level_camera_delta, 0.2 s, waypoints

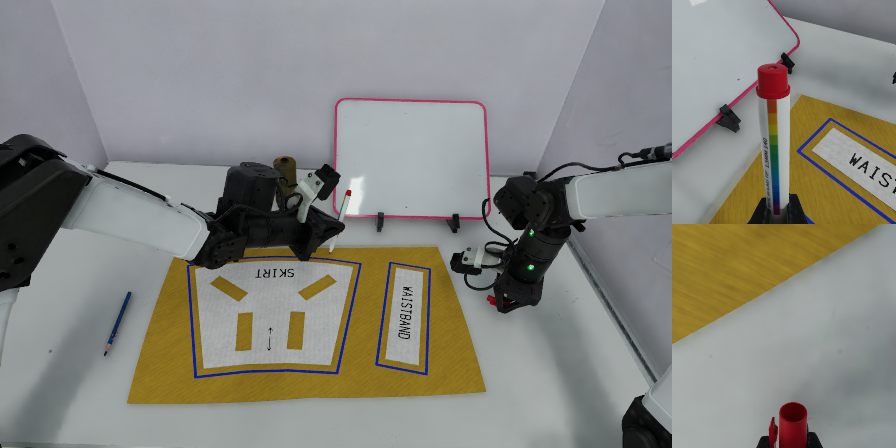R 321 584 485, -4 100 6, 42 -4 91, 14. L 17 485 565, 80 35 49, 53 -1 -85, 9. Camera 620, 2 65 76, 100 -4 0

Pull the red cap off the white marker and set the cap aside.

R510518486493502495486 L500496500501500499491
